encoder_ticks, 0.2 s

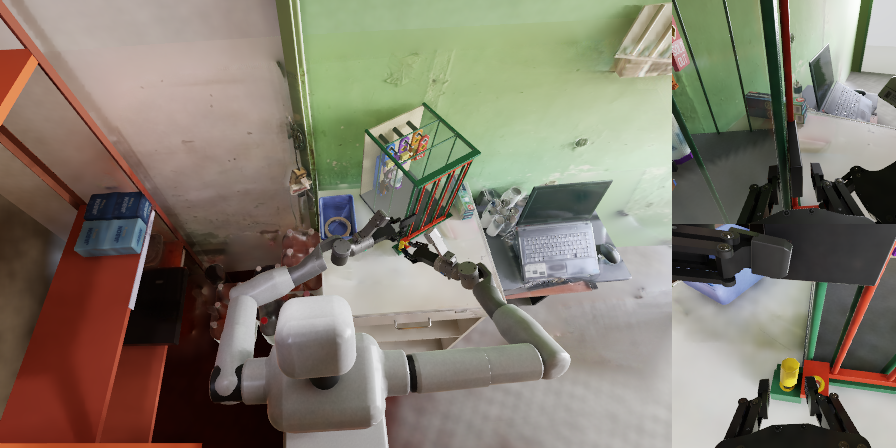R joints 50 88 -78 -100 72 -2 24, 470 -304 66, 67 59 -45, 66 -75 -1, 33. L joints -62 5 73 -79 -61 17 7, 507 -269 175, 48 -86 -17, -87 -49 0, 31. Camera -133 -25 1241, 52 -1 -85, -5 -100 -1
2612,3046,1159,915,2863,2022,2319,33,1348,2100,2884,1146,1351,2238,2129,31

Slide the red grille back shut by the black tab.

2614,3035,1160,921,2861,2027,2315,33,1346,2093,2886,1156,1353,2235,2126,0
